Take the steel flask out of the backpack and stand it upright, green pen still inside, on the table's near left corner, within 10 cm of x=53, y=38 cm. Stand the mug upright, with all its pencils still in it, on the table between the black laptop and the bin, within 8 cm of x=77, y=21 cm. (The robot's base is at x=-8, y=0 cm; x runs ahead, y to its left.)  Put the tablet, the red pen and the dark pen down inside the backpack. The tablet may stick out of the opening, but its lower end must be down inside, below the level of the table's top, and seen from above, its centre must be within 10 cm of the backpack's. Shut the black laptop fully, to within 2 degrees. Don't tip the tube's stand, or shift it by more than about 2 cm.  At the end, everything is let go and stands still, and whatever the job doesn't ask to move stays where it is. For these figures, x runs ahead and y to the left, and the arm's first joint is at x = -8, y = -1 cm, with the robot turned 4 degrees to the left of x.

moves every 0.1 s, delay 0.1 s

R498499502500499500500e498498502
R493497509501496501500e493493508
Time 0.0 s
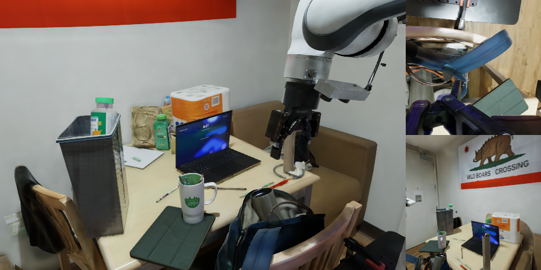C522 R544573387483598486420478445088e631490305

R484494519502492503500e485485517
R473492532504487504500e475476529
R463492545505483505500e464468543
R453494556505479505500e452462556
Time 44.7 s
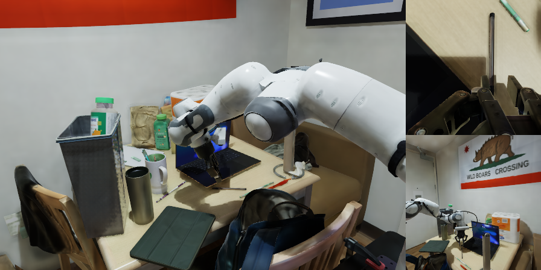C522 R512647492539592494490498401028e545542400

R502518501
R501515501502501501500
R501514501502501501500
R501513502502501501500
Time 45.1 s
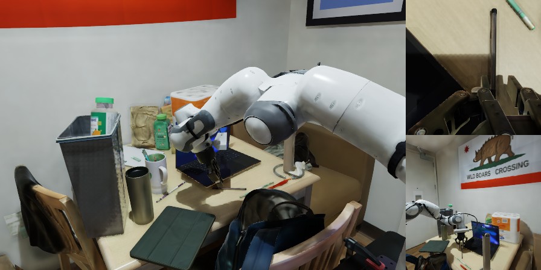C522 R512651492539592494490498401028e545544400

R501513502502501501500
R501514502503501501500
R500511502503501501500
R500508502502501501500
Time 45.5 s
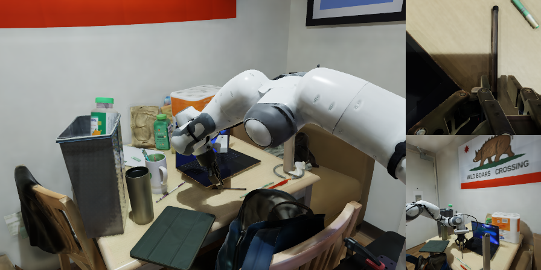C522 R513654492539592494490498401028e545545401

R500505501
R499504502502502501500
R499503502502502501500
R499503502502502501500
R499503501
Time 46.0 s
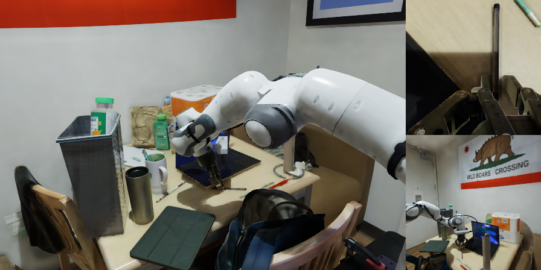C522 R513655492538592495490499401028e545546401

R500503500
R501502500
hold
hold
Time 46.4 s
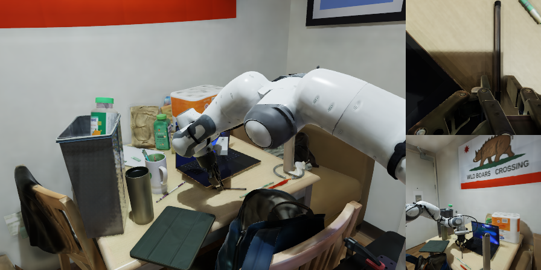C522 R513655492538593495488500401028e545546401

hold
hold
hold
R500499499500499500472
R500499499500499500472
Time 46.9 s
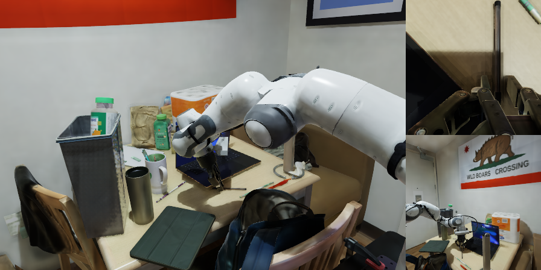C522 R513655492538593495488500401025e545546401

R500499499500499500475
R501499499500500500485
R501499499500500500493
R501499499500500500493
